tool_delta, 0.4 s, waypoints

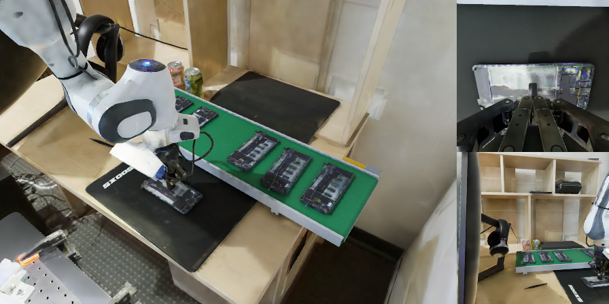R -159 619 558, 0 100 0, 80 0 -60, 0. Camera 646, -1 67 74, 100 1 0

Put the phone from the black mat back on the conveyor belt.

R497501498500501546543
